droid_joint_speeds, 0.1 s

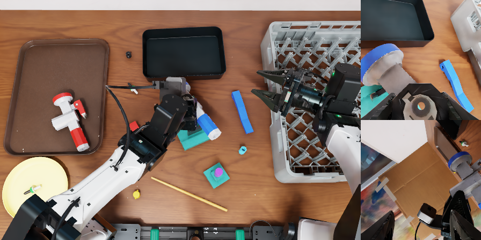R joints -8 86 47 8 -68 96, 368 -151 225, 46 87 -19, -58 13 -80, 48. L joints -37 81 44 2 -7 -33, 341 24 162, 73 -38 -57, -18 -91 38, 37. Camera 29 38 898, 34 1 -94, 1 -100 0

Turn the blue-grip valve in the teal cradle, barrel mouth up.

[0.01, 0.00, 0.00, 0.01, 0.01, 0.01, 0.47, -0.10, 0.12, 0.39, -0.68, -0.19, 0.47, 1.00]
